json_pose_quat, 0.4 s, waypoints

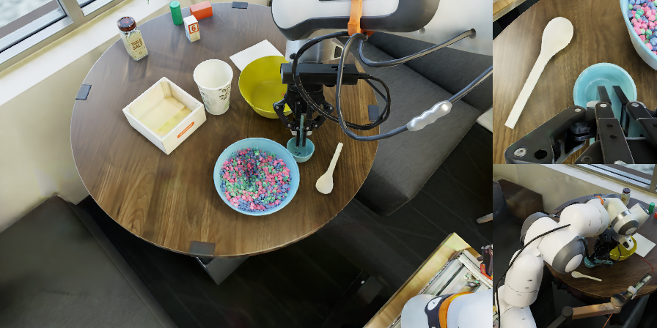R 476 -4 48, -46 39 -79, 65 76 0, 10. Camera 264 332 666, 35 -30 -89, -64 -77 0
{"arm": {"position": [0.476, -0.004, 0.048], "rotation": [0.302, -0.328, -0.888, -0.110], "gripper": 0.010}}

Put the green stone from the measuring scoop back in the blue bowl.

{"arm": {"position": [0.462, 0.009, 0.025], "rotation": [0.289, -0.333, -0.891, -0.108]}}
